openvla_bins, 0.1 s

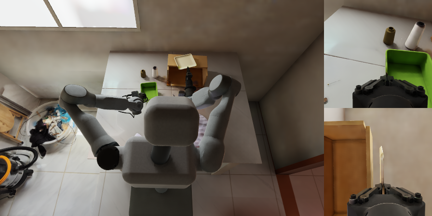R 187 -291 1348, 0 -88 47, 0 -47 -88, 6. L -153 -111 1389, 1 -35 94, 98 -17 -7, 2. Camera 1244, 0 -47 -88

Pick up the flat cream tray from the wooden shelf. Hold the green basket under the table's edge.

128 128 129 128 128 128 0 128 128 128 128 128 128 0
